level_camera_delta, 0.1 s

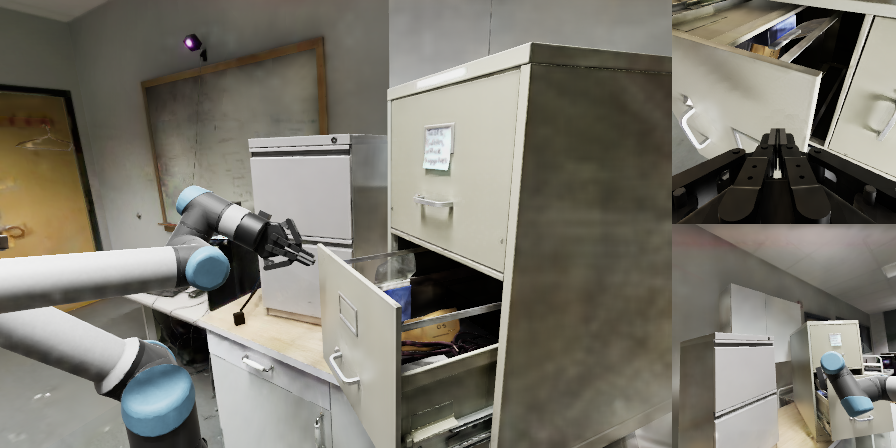R -72 236 693, 88 43 -19, 47 -87 18, 1. Camera 650, -1 23 97, 100 4 0

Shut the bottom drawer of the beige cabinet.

R501500497499500500499
